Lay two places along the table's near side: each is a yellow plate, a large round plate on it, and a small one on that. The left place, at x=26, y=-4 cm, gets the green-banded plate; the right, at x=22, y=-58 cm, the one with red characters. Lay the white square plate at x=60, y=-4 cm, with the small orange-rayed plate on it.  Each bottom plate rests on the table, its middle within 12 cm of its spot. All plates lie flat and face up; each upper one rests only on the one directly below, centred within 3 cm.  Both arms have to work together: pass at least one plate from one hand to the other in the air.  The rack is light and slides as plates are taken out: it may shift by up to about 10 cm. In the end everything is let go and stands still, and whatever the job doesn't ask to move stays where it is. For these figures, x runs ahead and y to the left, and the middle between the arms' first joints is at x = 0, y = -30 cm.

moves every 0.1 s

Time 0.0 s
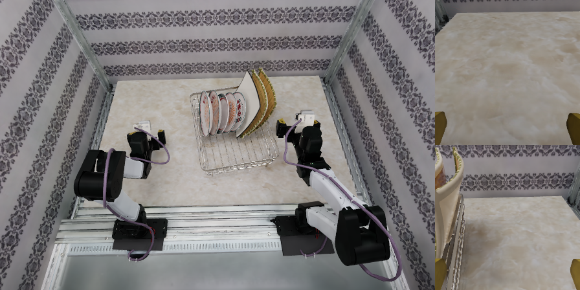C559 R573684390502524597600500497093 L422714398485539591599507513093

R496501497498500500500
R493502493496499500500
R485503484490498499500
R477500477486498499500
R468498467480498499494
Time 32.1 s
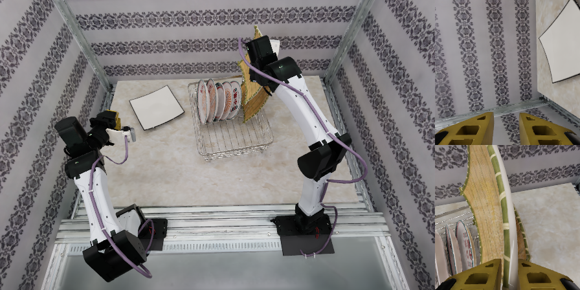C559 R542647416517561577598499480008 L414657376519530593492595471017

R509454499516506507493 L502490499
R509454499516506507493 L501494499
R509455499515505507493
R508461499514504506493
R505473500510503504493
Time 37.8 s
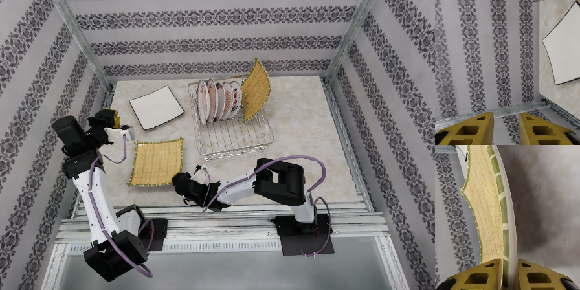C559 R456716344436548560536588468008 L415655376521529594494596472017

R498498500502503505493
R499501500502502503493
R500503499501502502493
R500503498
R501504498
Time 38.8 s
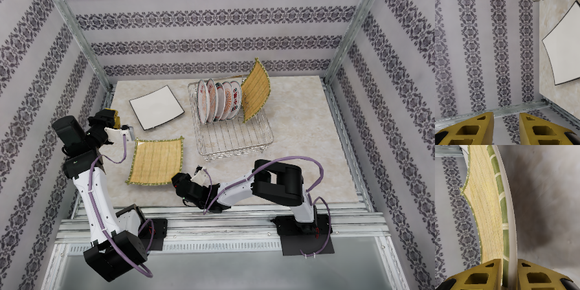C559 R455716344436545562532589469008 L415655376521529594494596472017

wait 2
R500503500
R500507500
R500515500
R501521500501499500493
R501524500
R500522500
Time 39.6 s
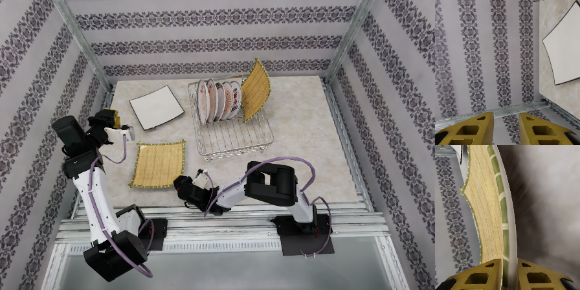C559 R456724344436546562534589469008 L415655376521529594494596472017

R498513501
R497506501
R499504500500499499514
R500503500499499497500
R501504499497499495512
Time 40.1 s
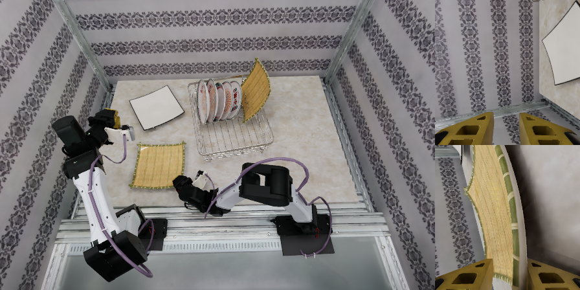C559 R455725345435542563530591469021 L415655376521529594494596472017

R503508497495499492500
R507508494495499491500
R511507490494498490500
R517503484494498489500
R523498477495498490500
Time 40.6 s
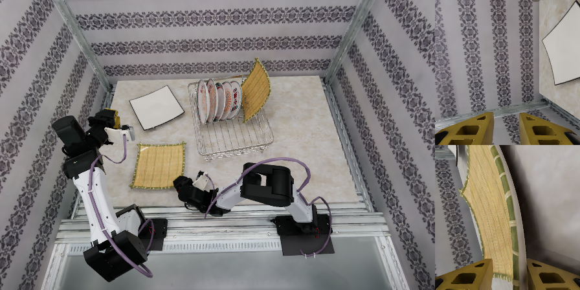C559 R456724343436545562530589467021 L415655376521529594494596472017

R532489477495497489500
R538484481496497486500
R546474498497498482500
R552467510498498479500
R564469525499496472500
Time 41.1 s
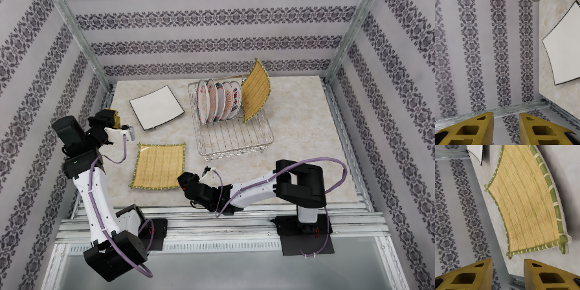C559 R465704341435544562529590467022 L415655376521529594494596472017

R574476536499495465500
R578482539498492460500
R574481535496490459500
R572480532495487459500
R573482530494486459500
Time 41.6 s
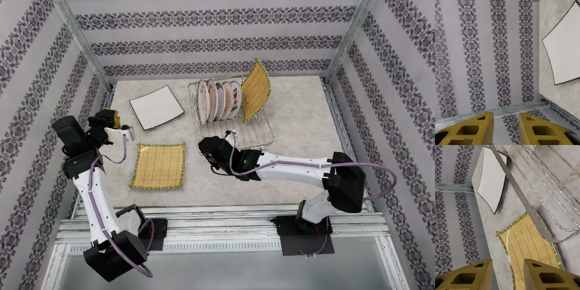C559 R488683365451554568550582471022 L415655376521529594494596472017

R578491530492486458505
R580498529491485458505
R581502529490485459500
R580502528489484461500
R576503528489484462500
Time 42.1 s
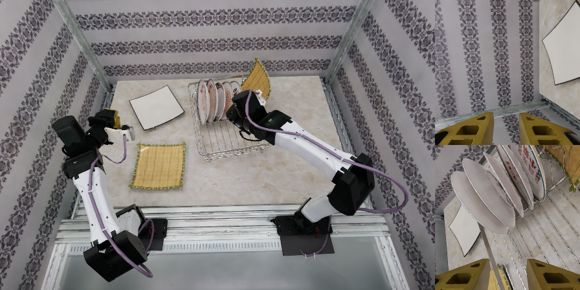C559 R517670390474565572576560474026 L415655376521529594494596472017

R572507529487484463500
R568511528486484464500
R565510527485484466500
R556510520485485470500
R548510515485486475500
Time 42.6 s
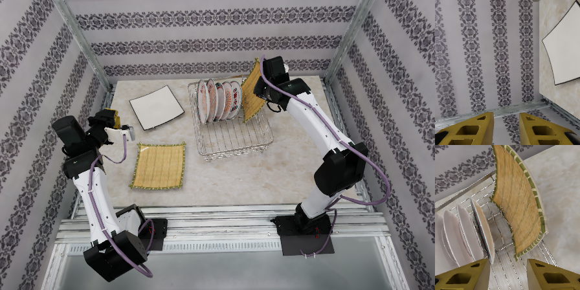C559 R544664412496569572593529477026 L415655376521529594494596472017

R533515503484487481500
R523517496484489485500
R511520487484490490500
R504520483485492494500
R503521481486493496500
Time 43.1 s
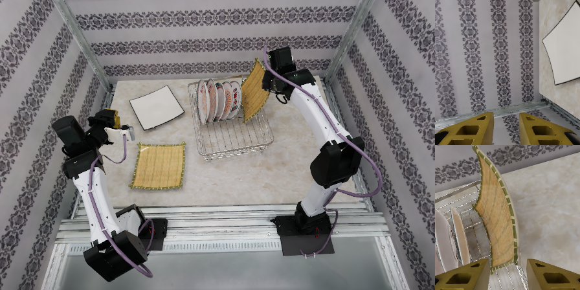C559 R551662417501570571597516483026 L415655376521529594494596472017

R503520482486495498500
R503520482486495498500
R503520482486496498500
R502519483487496499500
R500516484489497499500
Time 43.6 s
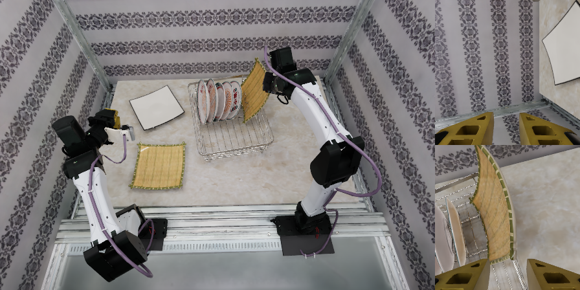C559 R551664416500574568598514484026 L415655376521529594494596472017

R501514486490498499500
R501510489493499499500
R502507492495500499500
R502505495497500499500
R502502497
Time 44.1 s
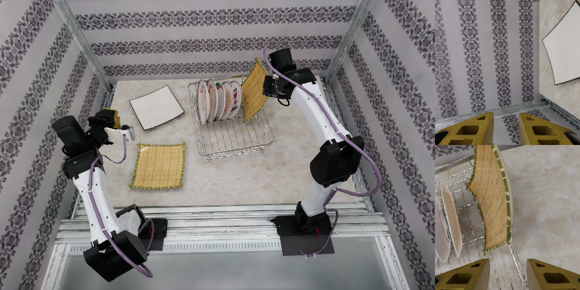C559 R551667412499578562598512485026 L415655376521529594494596472017

hold
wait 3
R500502503
R500504506
R499510511501500499500
R499516516
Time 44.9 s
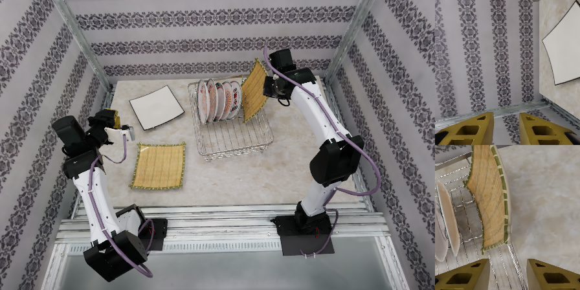C559 R551669413500579561598511485026 L415655376521529594494596472017

R498522522502500499500
R498525525503501499500
R499527525
R499526524
R500521521503500499494
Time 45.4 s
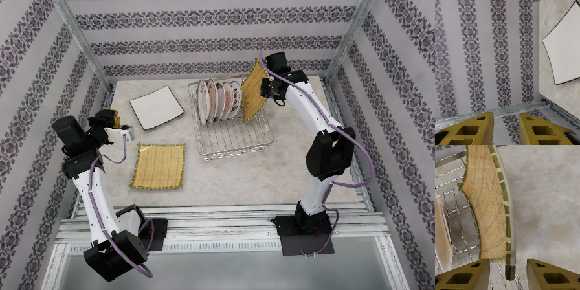C559 R551677420501579561598511485025 L415655376521529594494596472017

R500517518503500499494
R500513514
R500511511
R500510508
R500509505
